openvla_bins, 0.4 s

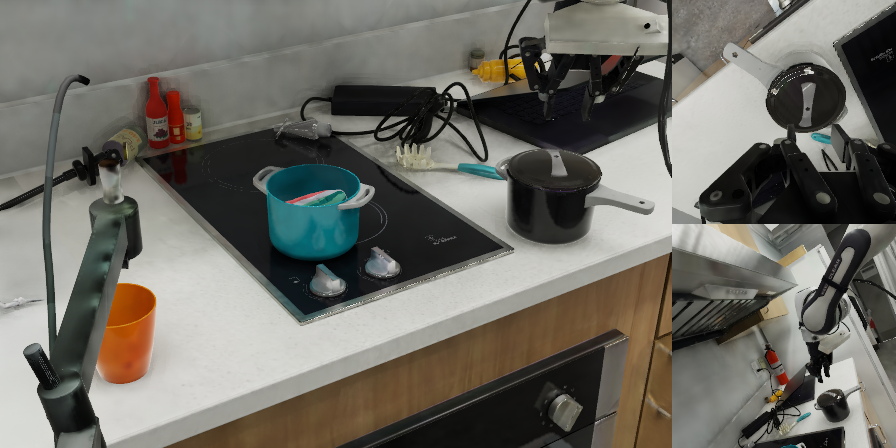R 274 -136 1144, 0 70 71, -100 -4 3, 41. Camera 599, 0 -88 -48

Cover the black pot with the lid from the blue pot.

done
